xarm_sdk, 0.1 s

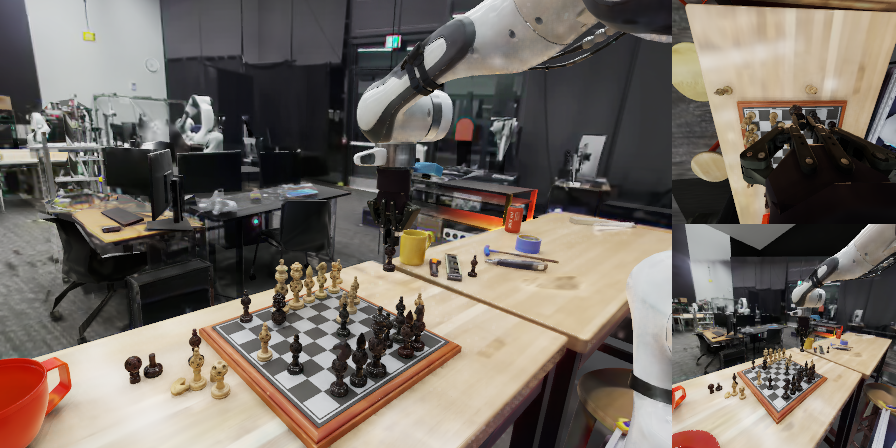R 528 -156 184, -4 -2 -100, -100 1 4, 17. Camera 28 472 418, 72 -65 -25, -66 -75 5
arm.set_servo_cartesian([528.4, -155.7, 184.0, 177.9, -1.3, -90.2])
arm.set_gripper_position(170)

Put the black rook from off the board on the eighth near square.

arm.set_servo_cartesian([478.9, -137.0, 186.2, 179.5, 0.2, -90.3])
arm.set_gripper_position(0)
